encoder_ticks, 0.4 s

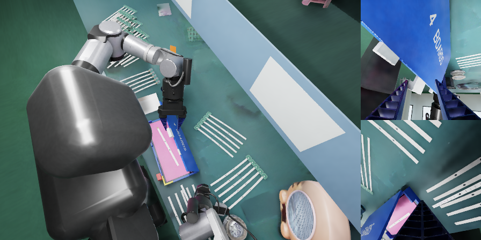R joints -53 -85 91 -137 -27 36 51, 240 -187 92, 31 29 -91, -67 -61 -42, 0. L joints -56 69 -53 -112 112 73 -25, 250 98 217, -30 -47 -83, 90 -42 -9, 51. Camera 142 -192 969, 19 37 -91, 89 -46 0
1445,1076,3082,484,1743,2459,2624,0,1410,2836,1450,777,3326,2876,1764,51

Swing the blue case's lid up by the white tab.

1445,1076,3082,484,1743,2459,2624,0,1338,2760,1462,908,3314,2932,1657,50
